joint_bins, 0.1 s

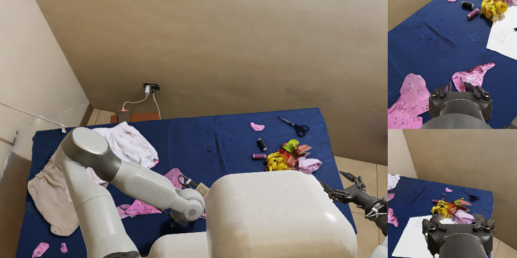R joints 83 -75 -86 116 4 -30 -79, 294 -444 187, 75 33 -58, 37 -93 -4, 89. L joints 155 67 -76 -123 -116 7 -56, 286 6 54, 32 -22 -92, -68 -73 -6, 38. Camera -8 54 1264, 44 -2 -90, -7 -100 -1

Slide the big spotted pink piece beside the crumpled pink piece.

128 128 128 128 128 128 128 255 126 129 128 130 117 118 125 107
